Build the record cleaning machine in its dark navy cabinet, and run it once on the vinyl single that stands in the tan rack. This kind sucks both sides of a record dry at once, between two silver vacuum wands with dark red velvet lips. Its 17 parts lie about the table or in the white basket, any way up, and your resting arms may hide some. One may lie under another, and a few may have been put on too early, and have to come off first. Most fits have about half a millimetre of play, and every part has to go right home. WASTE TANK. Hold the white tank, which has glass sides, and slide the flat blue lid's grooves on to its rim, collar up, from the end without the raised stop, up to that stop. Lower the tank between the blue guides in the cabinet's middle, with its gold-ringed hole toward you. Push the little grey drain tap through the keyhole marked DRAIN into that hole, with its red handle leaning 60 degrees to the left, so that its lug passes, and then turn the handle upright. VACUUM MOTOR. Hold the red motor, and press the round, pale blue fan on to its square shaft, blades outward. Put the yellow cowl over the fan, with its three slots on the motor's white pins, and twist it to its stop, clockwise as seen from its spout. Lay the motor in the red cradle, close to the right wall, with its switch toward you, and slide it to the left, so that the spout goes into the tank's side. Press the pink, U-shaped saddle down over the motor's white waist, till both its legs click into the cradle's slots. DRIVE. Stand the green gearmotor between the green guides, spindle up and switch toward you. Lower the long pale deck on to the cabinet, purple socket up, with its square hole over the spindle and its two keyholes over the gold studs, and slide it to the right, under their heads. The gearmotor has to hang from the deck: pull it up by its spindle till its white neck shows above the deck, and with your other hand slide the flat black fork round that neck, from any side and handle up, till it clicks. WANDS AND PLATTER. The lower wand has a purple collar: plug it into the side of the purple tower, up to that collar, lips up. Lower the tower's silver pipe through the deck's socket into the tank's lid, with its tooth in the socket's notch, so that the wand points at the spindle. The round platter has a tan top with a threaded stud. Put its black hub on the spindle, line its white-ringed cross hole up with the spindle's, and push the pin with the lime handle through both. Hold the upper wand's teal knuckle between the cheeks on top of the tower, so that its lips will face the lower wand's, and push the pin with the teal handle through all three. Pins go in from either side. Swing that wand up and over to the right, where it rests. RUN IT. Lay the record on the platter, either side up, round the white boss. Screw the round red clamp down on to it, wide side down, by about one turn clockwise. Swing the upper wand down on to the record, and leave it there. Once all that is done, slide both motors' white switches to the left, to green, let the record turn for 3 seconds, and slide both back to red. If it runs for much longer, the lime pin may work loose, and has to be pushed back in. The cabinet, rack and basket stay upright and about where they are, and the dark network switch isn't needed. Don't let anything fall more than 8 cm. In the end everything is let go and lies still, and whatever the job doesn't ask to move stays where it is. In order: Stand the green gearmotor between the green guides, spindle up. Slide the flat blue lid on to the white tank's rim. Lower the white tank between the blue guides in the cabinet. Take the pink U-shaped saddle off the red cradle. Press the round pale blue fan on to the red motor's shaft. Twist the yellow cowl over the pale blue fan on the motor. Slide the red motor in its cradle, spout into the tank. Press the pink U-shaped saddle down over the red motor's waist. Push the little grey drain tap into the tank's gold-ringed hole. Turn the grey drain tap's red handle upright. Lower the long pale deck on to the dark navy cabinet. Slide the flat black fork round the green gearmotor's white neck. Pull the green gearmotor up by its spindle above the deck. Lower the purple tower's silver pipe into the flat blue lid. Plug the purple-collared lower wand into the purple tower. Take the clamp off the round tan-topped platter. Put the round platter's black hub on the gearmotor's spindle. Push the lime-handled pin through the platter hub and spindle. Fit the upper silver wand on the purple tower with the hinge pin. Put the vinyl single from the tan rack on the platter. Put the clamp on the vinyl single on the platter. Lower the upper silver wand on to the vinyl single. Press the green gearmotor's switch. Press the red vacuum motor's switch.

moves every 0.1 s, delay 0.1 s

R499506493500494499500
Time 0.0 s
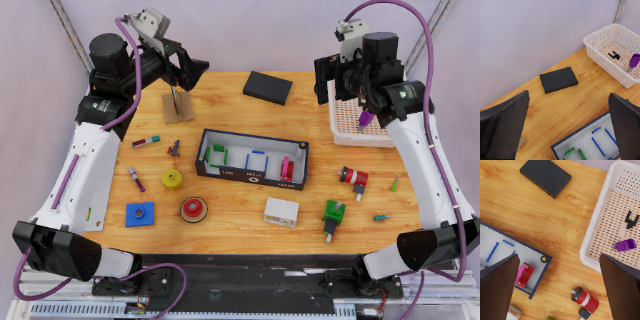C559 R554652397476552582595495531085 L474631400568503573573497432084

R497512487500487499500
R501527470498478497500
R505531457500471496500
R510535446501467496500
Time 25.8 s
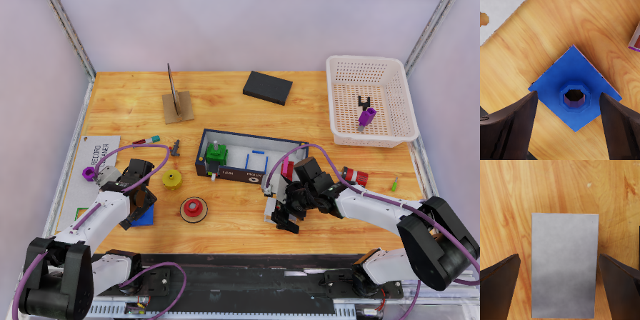C559 R526733345436576513521501598084 L422735346460587530563501578066

R498502505 L502500506
R498502504 L502500506
R498502504 L502500505
R499501502 L502500504
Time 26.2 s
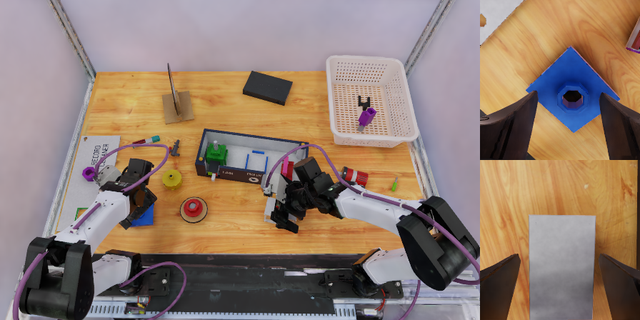C559 R526733346436575514522501598084 L422735347461587531563500578066

R499501502 L501500503
hold
hold
hold
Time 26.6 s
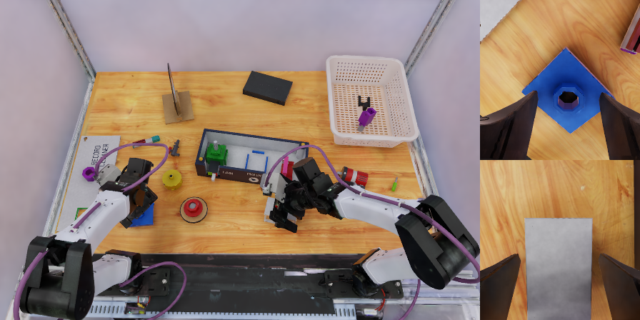C559 R526734346436575516524500597084 L422735348462587532564499577066

hold
R500500499499499500460 L500500499500500501460
R500500499499499500460 L500500499500500500460
R500500499499499500460 L500500499500500500460
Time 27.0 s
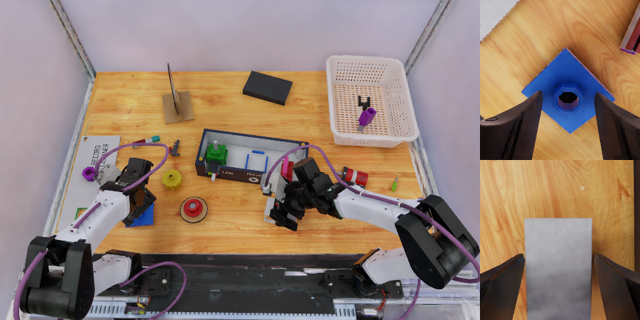C559 R526734346436575516524500597066 L422735348462587532564499577044

R500499499499499500460 L499499499500499500468
R500499499499499500460 L500500499500500500468
R500500499499500500460 L500500499500500500468
hold
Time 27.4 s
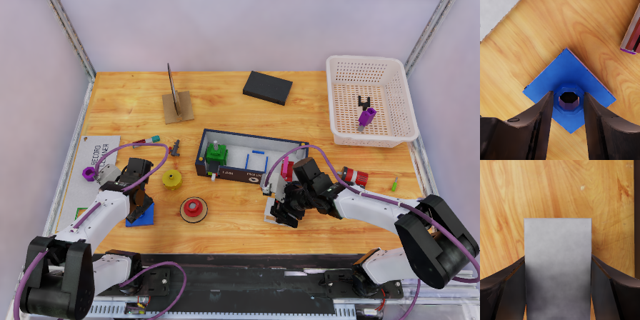C559 R526734346436575516524500597057 L422735348462587532564499577032

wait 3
R502495497498499499490 L499495495498500501490
R503492494497499498490 L498491490496499501490
R503484495497499499490 L498476489496499502490
R501476498 L498462491497499502490
R499475501501500501490 L498442498502500502490
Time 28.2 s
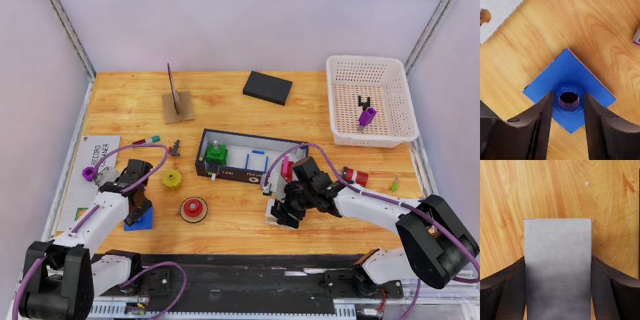C559 R527733345438578512523503597057 L422733345462588529564502577032

R495475506504499503490 L498431501505499502490
R493478509506500504490 L497424498507499503490
R493482510506500504490 L496421495507499504490
R493483510507500505490 L495418494507498504490
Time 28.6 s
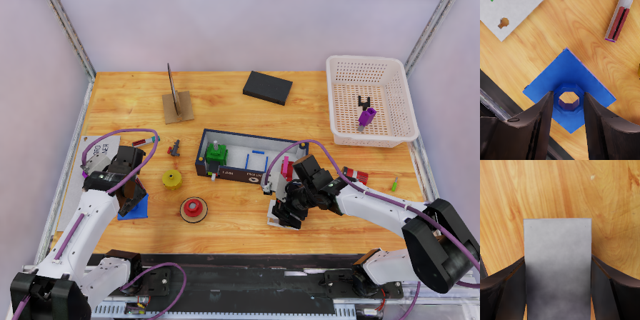C559 R528731343440579510524505597057 L422713347463586536564496576032

R493483511507500505490 L494416495508497504490
R493483510506500505490 L496415497509498504490
R493484510505501504490 L497415498510498503490
R494479511503507506490 L509423508512502497490
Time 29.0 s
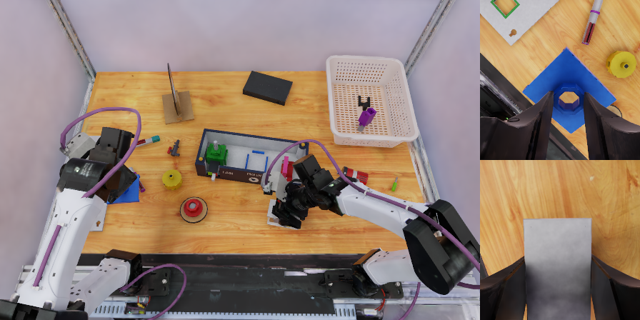C559 R527730344439578511523505597057 L423687348463580547565487575032

R495475512499512506490 L519430518514505492490
R495463516495522510490 L538449534516513483490
R494453520492530513490 L556462547517520475490
R494444524490536516490 L569472556520527470490
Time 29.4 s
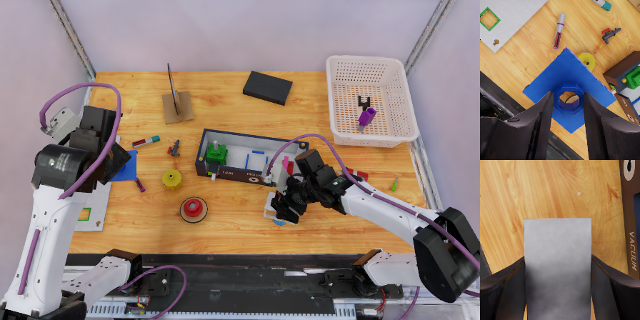C559 R525724346436575516529505596057 L426669352468575558567474570032

R495440526489538519490 L577471563523532468490
R495437528487539522490 L579471566526535469490
R496436530486540524490 L580472564527537470490
R495429533485541529490 L579471563529539472490
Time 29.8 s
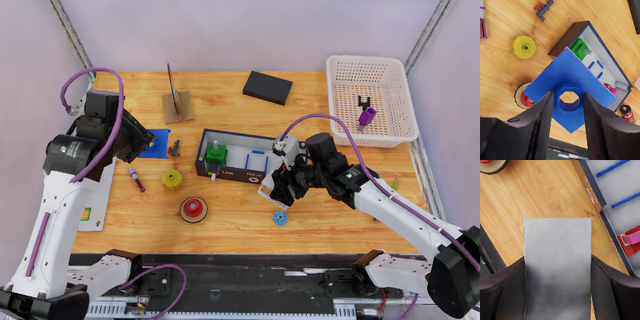C559 R522703354430563534557522579057 L446667367508570571570445546032

R493422536485542534490 L579468561531540473490
R493417540487540540490 L578466558533542475490
R492413544489539545490 L578464555534543477490
R492422546492536550490 L576465551535544479490
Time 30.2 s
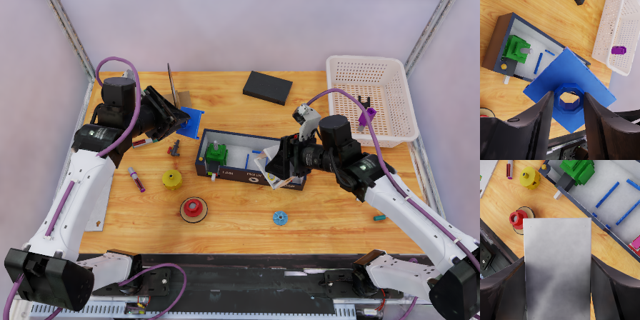C559 R520683361429549551570551550057 L466668384547552572563424514032

R492431547494534554490 L575467547536544480490
R494450543496530555490 L572469542535543482490
R497469539496526554490 L570466538535542484490
R500483534495521550490 L563459533535539486490
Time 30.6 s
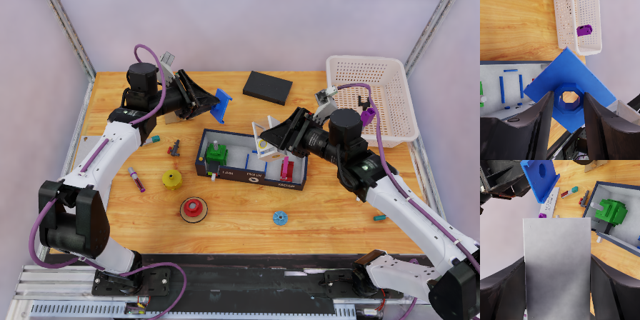C559 R516669371430525567552582524057 L485672401576531557548414482032

R500484532496517547490 L556457529534535487490
R500483529498514544490 L549461523532532489490
R501483525500512541490 L545467520529530490490
R503484521501511537490 L539479517526526492490
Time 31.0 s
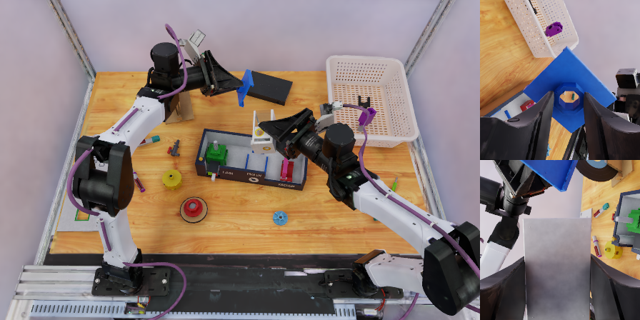C559 R514672378435509575522597507057 L501669414592511537529417453032

R504484518502510535490 L534489515524523494490
R504484515502508533490 L524497508519516495490
R504485512502507531490 L517501503515512496490
R505487510502506528490 L510496497511508497490
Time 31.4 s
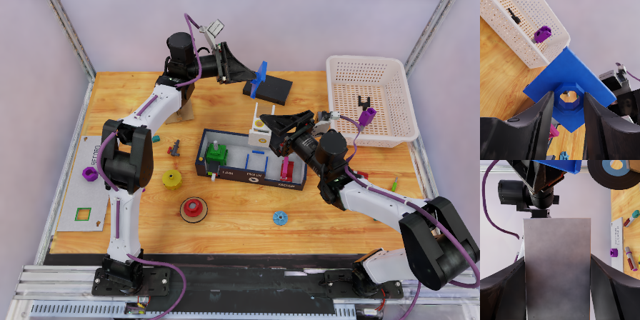C559 R513673384439497580496600501057 L509671421598503522516423438032

R506488508503505527490 L507489496510506497490
R505490507503505524490 L505484493510504498490
R505493506502504522490 L504483490510504498490
R505494504502504517490 L502484482509503498490
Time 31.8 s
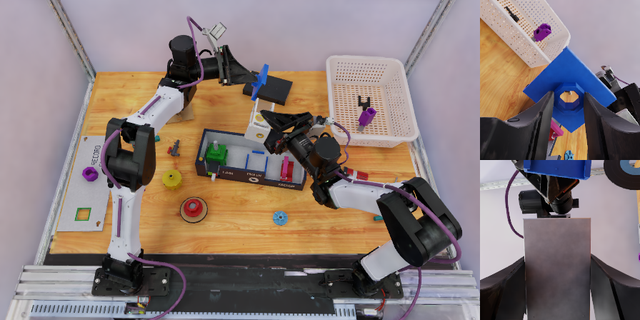C559 R512674388443489581478597498057 L510673421598502519514424436032

R506495502502504514490 L501484475509503498490
R507494500503504510490 L501482473508503498490
R506495499503504507490 L501472476510503497490
R506496499503504505490 L502466483512503496490
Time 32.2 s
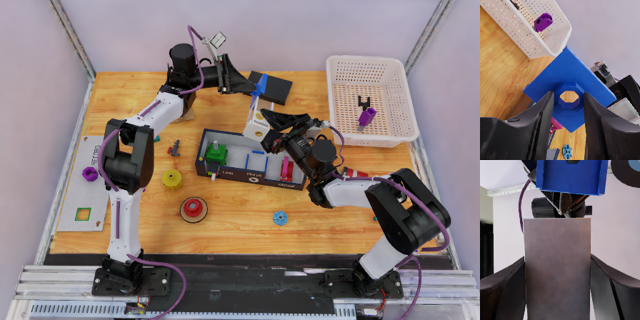C559 R512675389444485582469595497057 L509677417598504519515422439032

R506497499502504505490 L502468487512503497490
R506497499502504505490 L503473490510503497490
R506498499502504504490 L503476491509503497490
R506498499502504504490 L503476491509503497490
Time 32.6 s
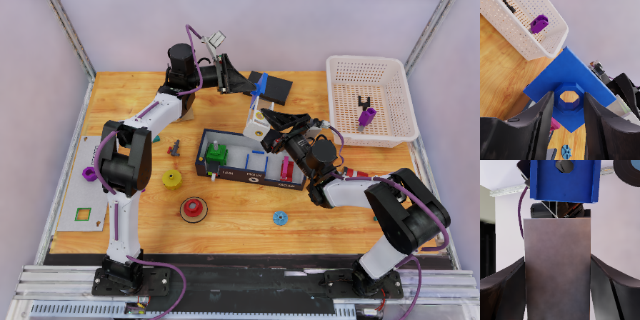C559 R512674389444484582469595497057 L509675415598503519514424437032

R506498499502503504490 L503477491509503498490
R505498498502503504490 L503478491508502498490
R504498499502502503490 L502482493506502498490
R503495499503502502490 L501488496504501499490
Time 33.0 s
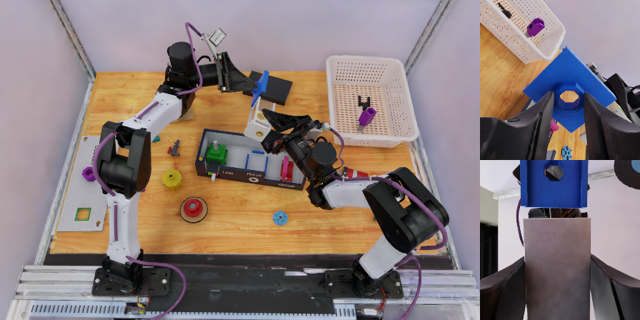C559 R513675389446483583467594497057 L510671414599500517512427433032

R502494499503501502490 L500498500
R501496499 L500505502
L500506503
R499502499 L500505503
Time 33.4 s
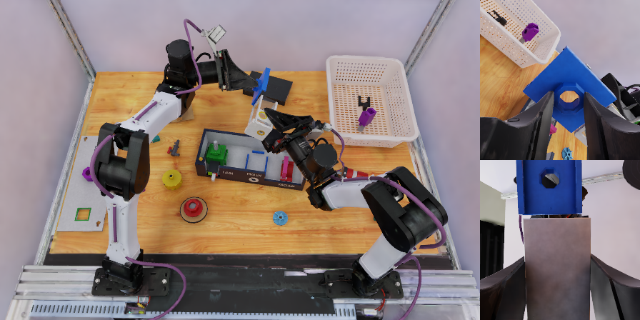C559 R514673389448479583464593501057 L510668412599498516510429430032

R499503500 L500505503
R499503500 L500505503
R499502500 L500505503
R499502500 L500505503
R499502500 L500504503
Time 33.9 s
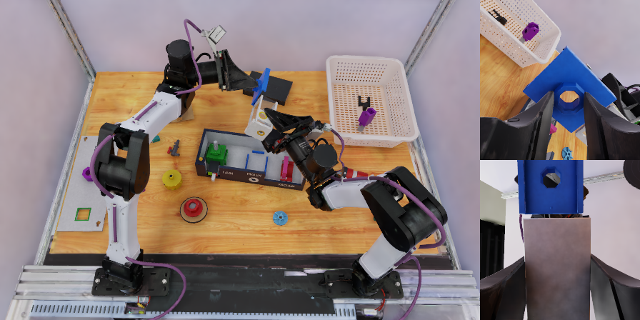C559 R514673389448479583464593501057 L510668412599499516510429430032

R499502500 L500503502
R499502500 L500503502
R499502500 L500502502
R499502500 L500502502
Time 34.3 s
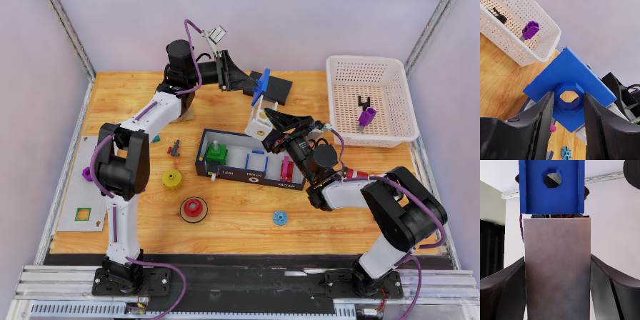C559 R514673389448479583464593501057 L510668412599499516511428431032

R499502500 L500502502
R499502500 L500502502
L500502502
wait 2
L500498500
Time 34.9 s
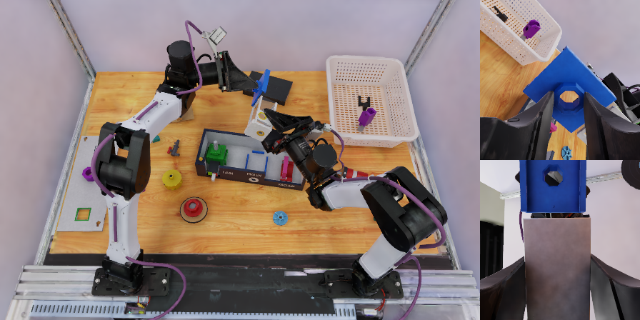C559 R513674389448480583465594500057 L510669413599500516511428431032

L500498500
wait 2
L499500501501501502490
L499502502501502504490
L499502502501502504490
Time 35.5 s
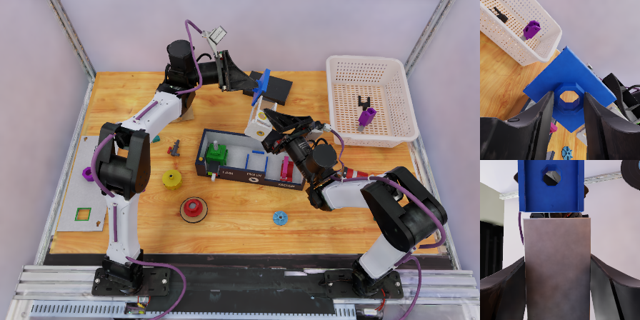C559 R513674389448480583465594500057 L510669413599500516511428431032

L500505500500502503490
L500509497498502502490
L500509497497502501490
L500507497498502501490
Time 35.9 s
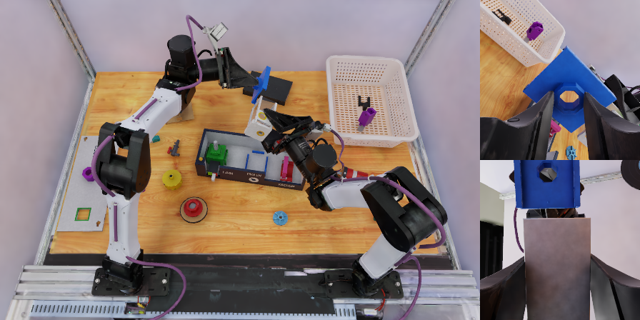C559 R513674389448480583465594500057 L510668414599501516512431429032

L500506497
L500506497
L500504497
L500503498
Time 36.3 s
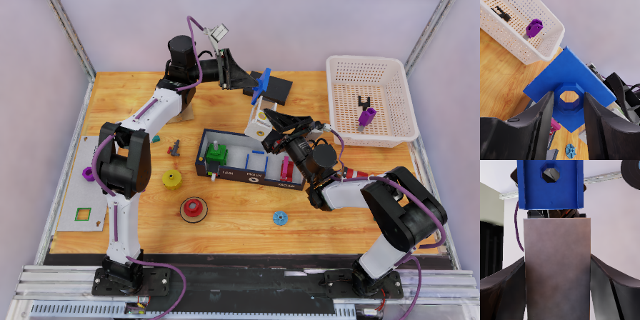C559 R513674389448480583465594500057 L510669414599502515512430430032

L500503499
L499502500
L499502500
L500502500
L500502500
L500502500
L500502500
L500502500
L500502500
hold
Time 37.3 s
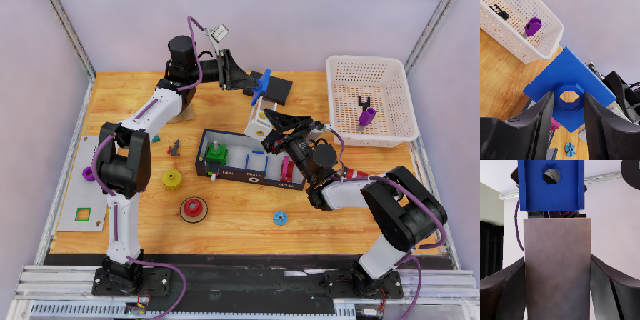C559 R513674389448480583465594500057 L510669413599502514511430430032

hold
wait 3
L499499500500499499490
L498499499501498498490
L497500498500498498490
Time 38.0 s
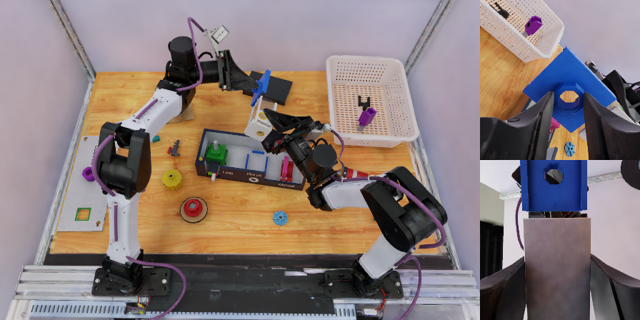C559 R513674389448480583465594500057 L510671413599503514512429430032

L496497497501497497490
L497490498502498497490
L497485499503498497490
L497479500504498497490
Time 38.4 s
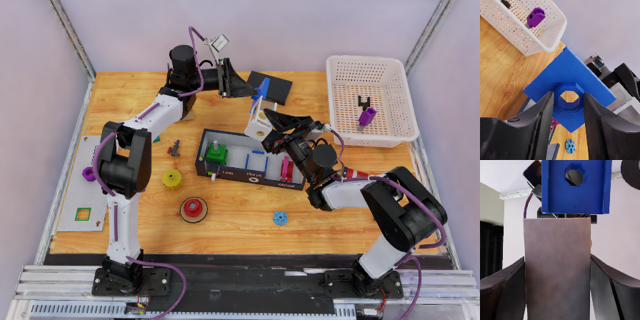C559 R513674389448480583465594500057 L510676412599503514512427433032

L497478500504498497490
L497479500503498497490
L497480500503498498490
L497481500503498498490
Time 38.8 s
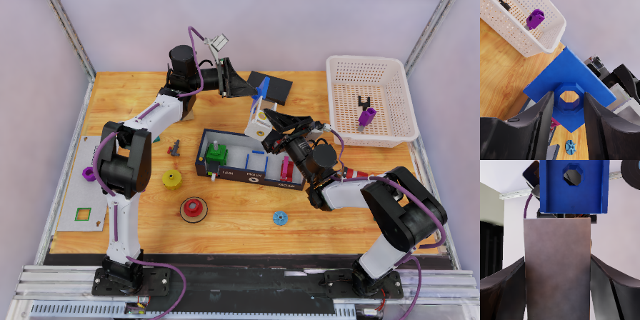C559 R513674389448480583465594500057 L510675412599503514512427432032

L497483500503499498490
L498485499503499499490
L499491500
L500497500
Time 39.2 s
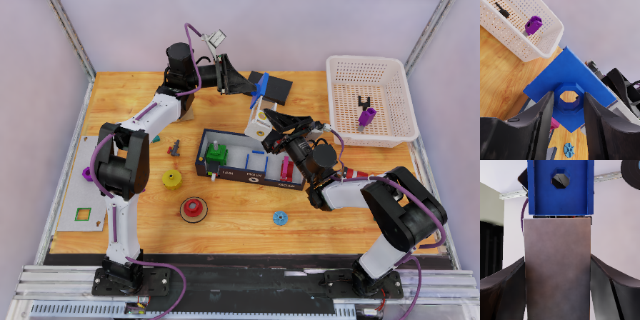C559 R513674389448480583465594500057 L509671412599501516511429431032

hold
L501502501
L501502501
L501502501
L501502501
L501502501
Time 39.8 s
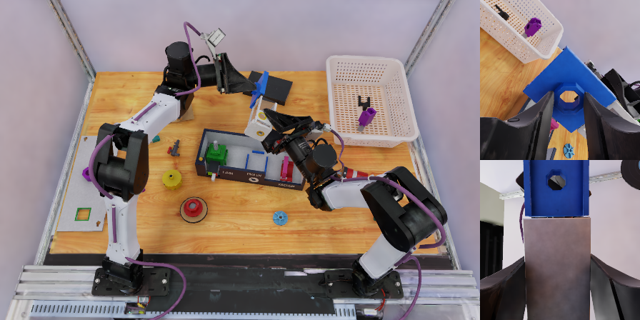C559 R513674389448480583465594500057 L509670412599500516512429430032

hold
hold
hold
hold
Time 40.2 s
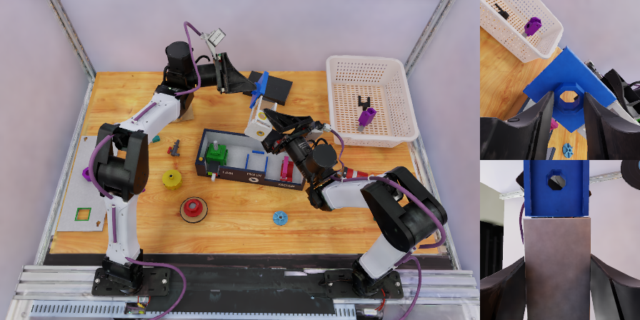C559 R513674389448480583465594500057 L509670412599501516512429431032

L501502501
L501503500
L501502500
L501503500
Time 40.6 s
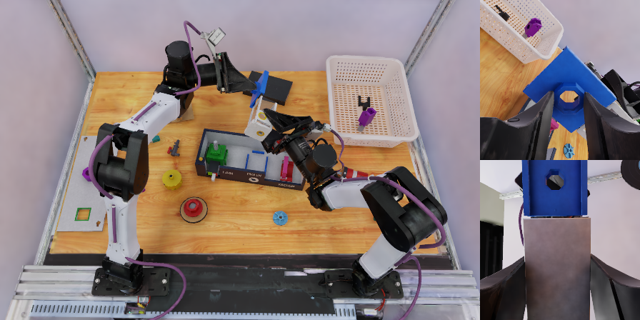C559 R513674389448480583465594500057 L509670412599501516512429430032

L501503500
L501504499
L501504498498501500490
L501504499
L500504499
L500504499
L500504499
L500504499
L501504499
L500504499
L500504499
L500504500
L500504500
L500504500
L500503500
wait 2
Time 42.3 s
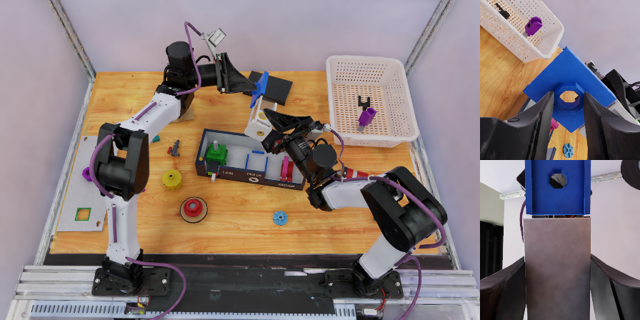C559 R513674389448480583465594500057 L509671412599501516512428431032

hold
L501499498
L502498497501501499490
L502499496
L500499496
L500501495
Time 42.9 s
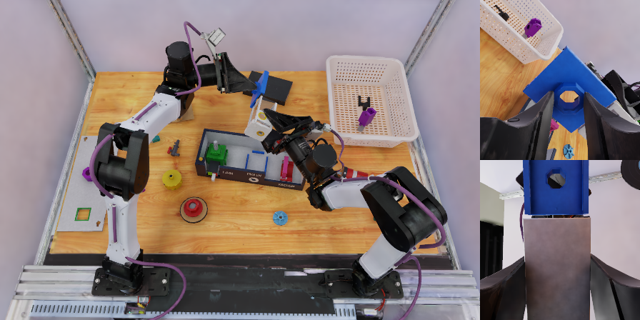C559 R513674389448480583465594500057 L509670412599500516511429431032

L500499494
L500498493
L500496492
L500494493
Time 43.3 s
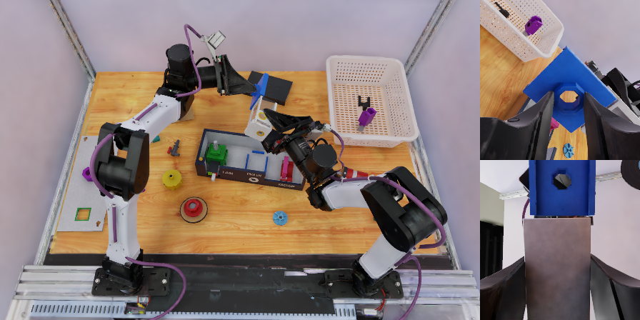C559 R513674389448480583465594500057 L509672412599500516511428431032

L500491494
L500488494
L501489494
L500488494
L500489494
L500489495
